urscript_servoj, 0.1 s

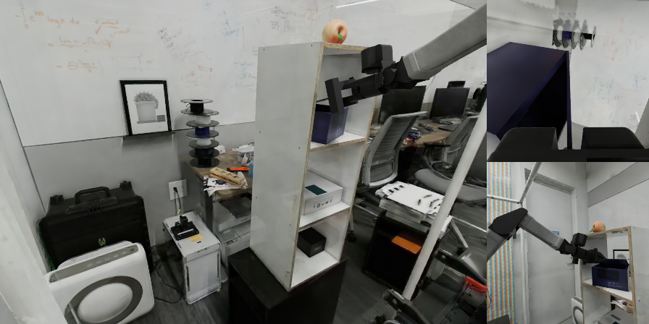R joints -10 128 93 15 -9 -100, 641 -133 146, 94 -1 -33, 33 12 94, 2. Camera 88 553 239, 79 -48 -38, -51 -86 3
servoj([-0.1804, 2.2348, 1.6299, 0.2599, -0.1599, -1.7493])
rq_move(248)

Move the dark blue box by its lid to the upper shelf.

servoj([-0.1710, 2.2504, 1.6409, 0.2604, -0.1450, -1.7421])
rq_move(255)
